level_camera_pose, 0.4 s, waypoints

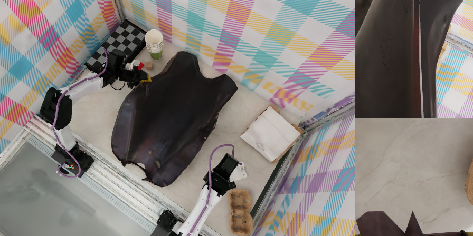R 213 1136 86, 38 92 12, 35 -2 -94, 49. L -133 1119 523, 89 45 -5, 44 -83 33, 9. Camera 1293, 0 96 29, 100 0 0
R553784271538592512535498406049 L467780381589545495544417533009

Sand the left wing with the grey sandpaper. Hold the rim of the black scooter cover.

R528767266551565556544536418007 L467780381589546496544417534000
